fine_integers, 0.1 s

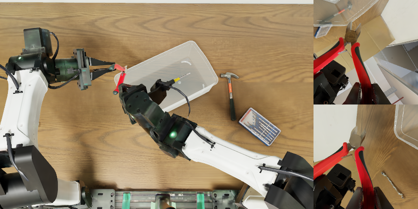R 301 118 221, 71 54 -45, -43 -17 -89, 12. L 348 147 264, 26 -91 -32, 84 4 54, 12. Camera 30 25 903, 31 0 -95, 1 -100 0
30082,11797,22129,-17982,10344,-4913,1224,34832,14652,26387,15717,11175,-4595,1228

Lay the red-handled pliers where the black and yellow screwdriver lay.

30076,11810,22093,-17936,10421,-4964,0,34830,14650,26391,15712,11180,-4601,3800
